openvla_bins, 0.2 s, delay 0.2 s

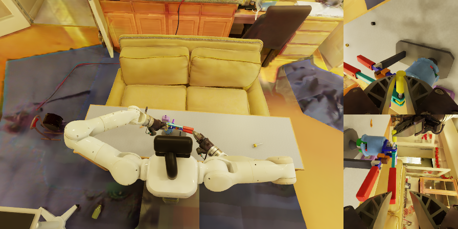R 152 120 1180, -64 -62 46, -12 -51 -85, 26. L -42 98 1233, 64 32 70, -76 10 64, 12. Camera 1500, 0 -49 -87

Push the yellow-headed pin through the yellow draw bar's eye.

109 109 138 101 143 93 83 128 128 128 128 128 128 0
